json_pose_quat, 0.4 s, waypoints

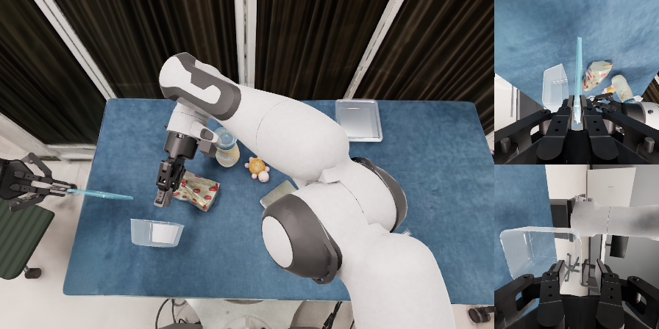R 397 189 147, -92 27 -27, -27 3 96, 38. L 400 409 201, 3 -72 -69, 96 -18 23, 7. Camera 189 -20 864, 39 2 -92, 3 -100 -1
{"right": {"position": [0.397, 0.189, 0.147], "rotation": [0.350, 0.494, -0.626, -0.492], "gripper": 0.038}, "left": {"position": [0.400, 0.409, 0.201], "rotation": [0.324, 0.734, 0.553, -0.225], "gripper": 0.007}}

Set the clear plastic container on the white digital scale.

{"right": {"position": [0.344, 0.208, 0.131], "rotation": [0.349, 0.500, -0.623, -0.489]}, "left": {"position": [0.399, 0.408, 0.201], "rotation": [0.323, 0.734, 0.553, -0.226], "gripper": 0.000}}
